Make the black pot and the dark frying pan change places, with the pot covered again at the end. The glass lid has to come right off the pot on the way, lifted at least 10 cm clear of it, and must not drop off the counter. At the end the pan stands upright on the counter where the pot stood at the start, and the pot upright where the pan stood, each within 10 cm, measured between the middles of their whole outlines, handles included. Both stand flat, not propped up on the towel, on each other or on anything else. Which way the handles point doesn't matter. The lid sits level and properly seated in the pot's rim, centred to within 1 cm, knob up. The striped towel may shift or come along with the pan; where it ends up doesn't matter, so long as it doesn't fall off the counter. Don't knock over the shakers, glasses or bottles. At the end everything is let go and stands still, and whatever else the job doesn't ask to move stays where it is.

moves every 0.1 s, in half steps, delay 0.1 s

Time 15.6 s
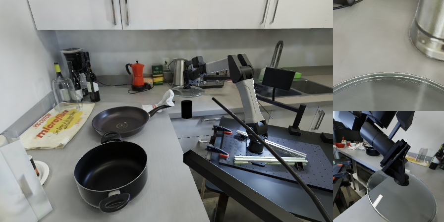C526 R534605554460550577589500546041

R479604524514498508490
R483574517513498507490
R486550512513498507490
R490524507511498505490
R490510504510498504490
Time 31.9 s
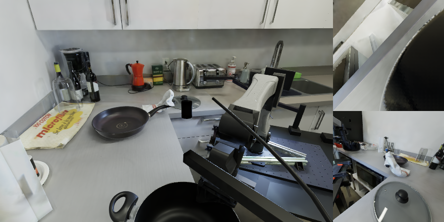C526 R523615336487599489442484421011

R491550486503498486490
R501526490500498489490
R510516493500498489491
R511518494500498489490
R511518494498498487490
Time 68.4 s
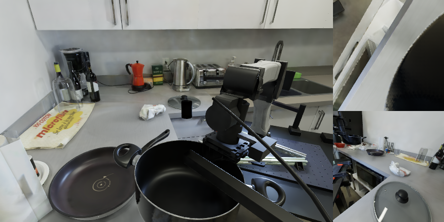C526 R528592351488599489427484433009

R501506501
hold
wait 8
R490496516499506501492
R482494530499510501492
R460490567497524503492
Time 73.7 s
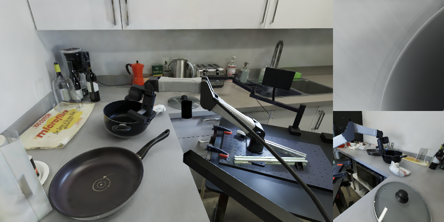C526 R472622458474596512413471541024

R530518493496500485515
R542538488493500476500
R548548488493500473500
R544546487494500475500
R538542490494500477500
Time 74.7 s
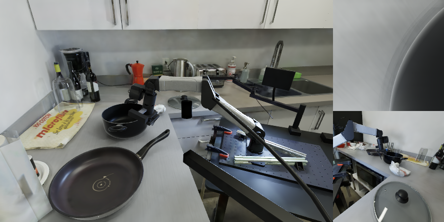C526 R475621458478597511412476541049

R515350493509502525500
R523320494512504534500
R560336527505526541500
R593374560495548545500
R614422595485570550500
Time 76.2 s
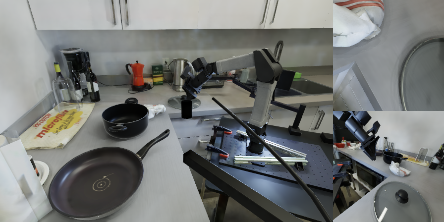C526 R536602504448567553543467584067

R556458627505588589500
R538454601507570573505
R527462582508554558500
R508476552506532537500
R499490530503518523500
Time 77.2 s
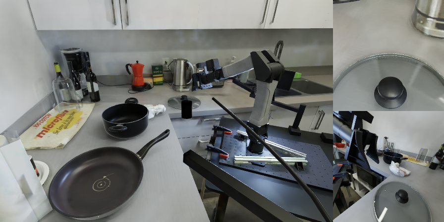C526 R548598525457544579588500548073

R499500504
hold
hold
hold
hold
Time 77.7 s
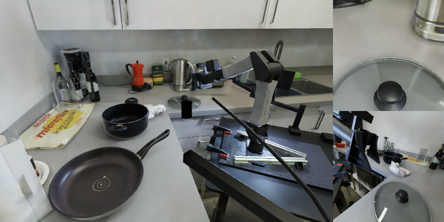C526 R548598526457542580588500548073

hold
R493514513
R488526527
R470554560
R456568588
R442566614507502504500
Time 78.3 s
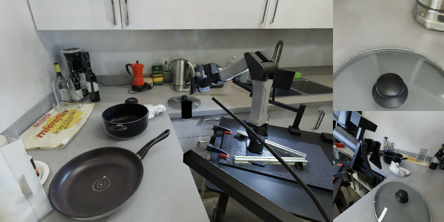C526 R545610532458548577588500548073

R438558624511502505500
R441536618514502505500
R445516611516500507500
R455496590514500508500
R463490573513500507500
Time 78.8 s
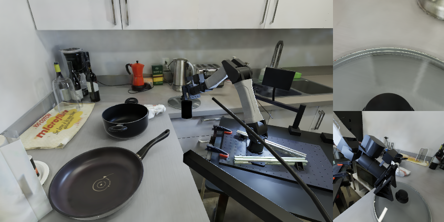C526 R535626550459548578588500547073

R477484544509500506500
R486484526506500503500
R493486513
R495484511
R495484511
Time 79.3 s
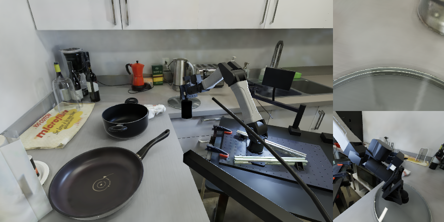C526 R532626556458544579588500547073

R494486509
R496490507
R499496504
hold
R501504499
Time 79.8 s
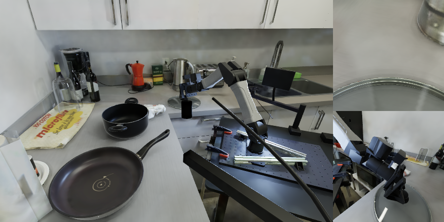C526 R531624558457542580588500547073

R501506496
R501506496
R501506496
R501504499
R501504499
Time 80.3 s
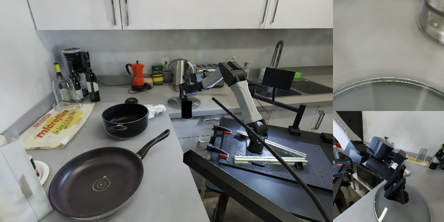C526 R531624558458542580588500547073

hold
hold
hold
R500502500500500500460
R500502500500500500460
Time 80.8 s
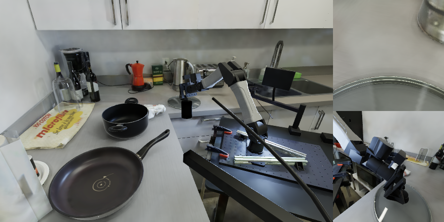C526 R531624558458543580588500547067

R500502500500500500460
R501500499500500500460
R503500500500500500460
R501500499500500500460
R503484500
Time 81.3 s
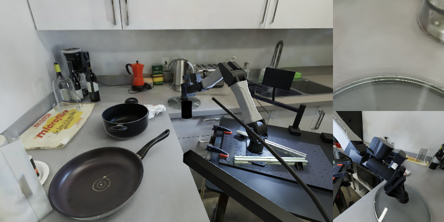C526 R531624558457543580588500547042

R503470500
R501428499
R501388499
R501342501
R500296503507500504490
R499260507517500508490
R495230511526500514490
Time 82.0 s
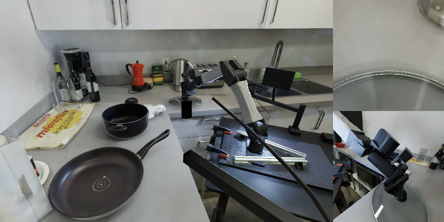C526 R532620555462557572588500547041

R492234517533500518490
R492250517536500518490
R495294511534500519490
R499334507530500515490
R497358506527500515490
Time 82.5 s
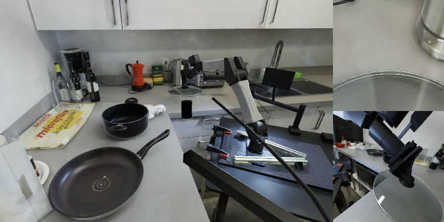C526 R532602557461556573588500547041

R496360510530500515490
R492352517534500519490
R489346523538500521490
R489348523537500519490
R490356521536500518490
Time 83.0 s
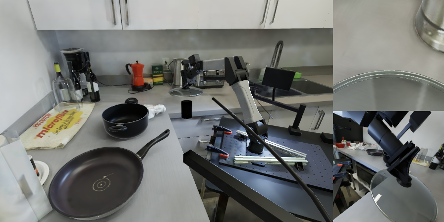C526 R532601555462558572588500547041

R490380519531500517490
R493420513523500511490
R496470510511500505490
R497514509
R499542504493500496490
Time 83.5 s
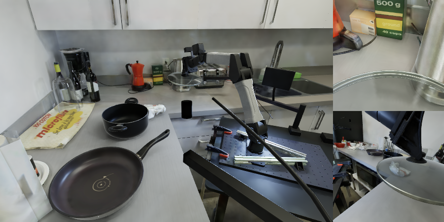C526 R531579558457540581588500547041

R500546500490500496490
R500544500490500496490
R500544500490500496490
R500542500491500494490
R500540500493500496490
R501530499494500497490
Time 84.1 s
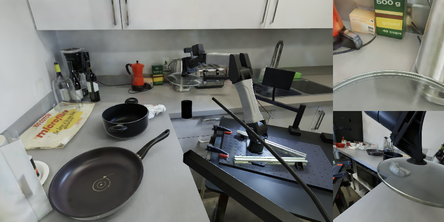C526 R531581558457541581588500547041

R503516497
hold
R500494500
R500494500
R500494500
R500494500
R500494500
R500494500
R499494499
R499494499
R500494500
R487494487500496500490
R474494475500494500490
R441494446500486500490
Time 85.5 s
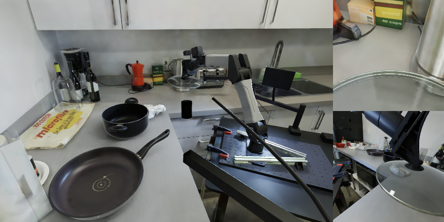C526 R531585558458544579588500547041

R415490421501478501490
R381474390504470504490
R364448376509464506490
R360426375514464511490
R365416380516466513490
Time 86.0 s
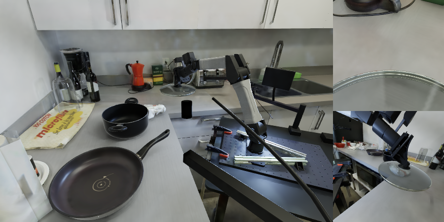C526 R514594541450551570581499559041

R375424384513468513490
R380438389511470511490
R381448387507470510490
R380450386507470510490
R375450387507470510490
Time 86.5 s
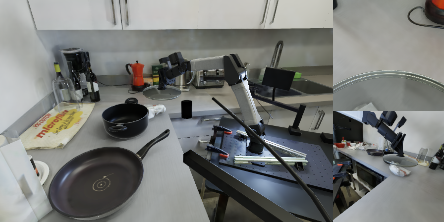C526 R489590517433547558565500576041

R370454390506470508490
R368472392503470506490
R371498389499470499490
R387520387497470494490
R398530384494472492490
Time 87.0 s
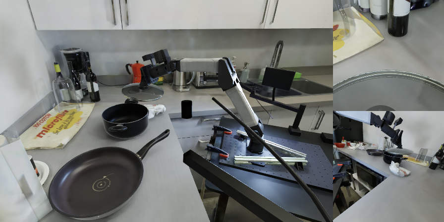C526 R462581495419539544548500588041

R419534388496474490490
R431530391496476493490
R448524402499480496490
R456518413499482499490
R469508437500486500490
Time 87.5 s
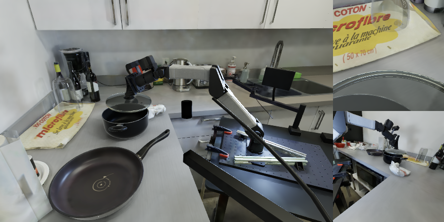C526 R447588474415543530533500594041

R477502455500490500490
R483496475
R489494489
R493494496
R496496496
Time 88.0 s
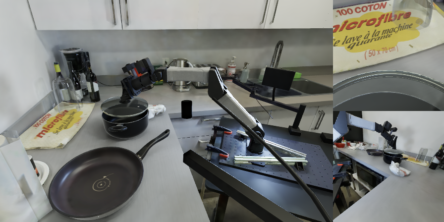C526 R443589466414544526528500596041

R496496496
R496496496
R496496496
R496498496
R499502496
R499504496
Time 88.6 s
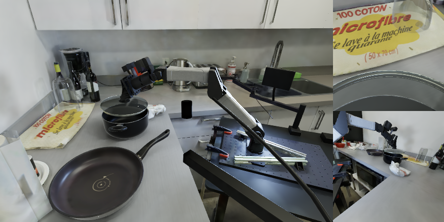C526 R443588466413543526528500596041

R500504497
R500504497
hold
hold
hold
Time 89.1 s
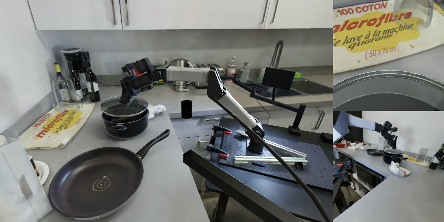C526 R443589466414544525528500596041

R499508496501500504490
R498518493
R498526493
R504516493
R500492494504502510490
R500482497504502510490
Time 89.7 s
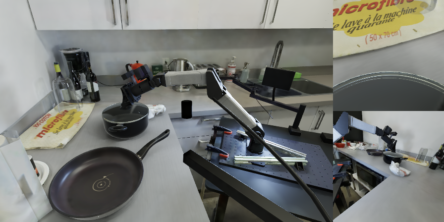C526 R443598466415547524527500596041

R507492496501502501490
R513502496500502494490
R514508494498502493490
R517512494497502489490
R517512494497502489490
R515512496497502489490
R513514496498502490490
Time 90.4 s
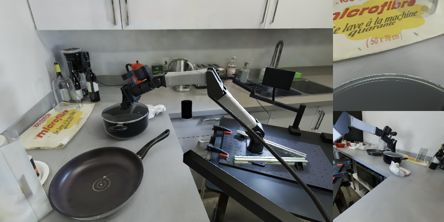C526 R443598465414546524527500596041

R513514496500502492490
R511516497498502493490
R510516496498502493490
R510516496498502493490
R510514496498502493490
R510514496498502493490
R511514497498502493490
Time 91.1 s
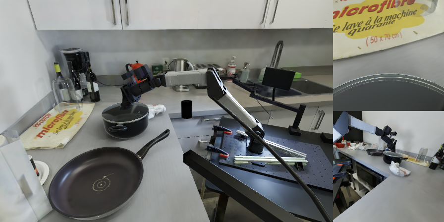C526 R443598465415546524528500596041

R510514498498500493490
R510514498497500494490
R507512498
R507510498
R507510498
R507510498
R507510498
R507510498
R507510498
R507510498
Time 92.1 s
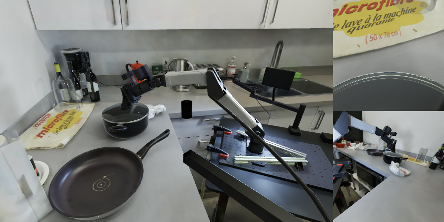C526 R443598465415547525528500596041

R506510500
R504510501
R504510501
R503510500
R503510500
R503508500
R503508500
R503510500
R501508499
R501508499
R501508499
R503508500500500497525
R503508500500500497525
R503508500500500497524
